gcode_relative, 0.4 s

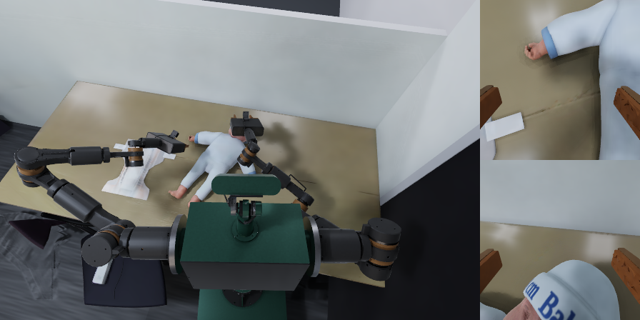R 648 9 169, 90 17 -41, 12 -98 -16, 72. L 503 304 152, 52 -37 -77, -49 -87 8, 72. Camera -148 8 1141, 49 1 -87, 1 -100 0

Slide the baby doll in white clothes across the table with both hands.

T2 G91 G1 X-11.0 Y-105.1 Z-1.6 A1.6 B-0.6 C-3.5 S72.0
